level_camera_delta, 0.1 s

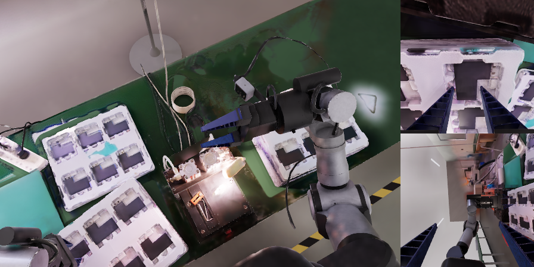R 10 583 211, -97 0 -23, 0 100 0, 103. L -363 894 -32, 0 100 1, -64 0 77, 46. Camera 997, 0 94 35, 100 0 0

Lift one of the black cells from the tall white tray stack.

R500500500500500500500 L501505500500500500499
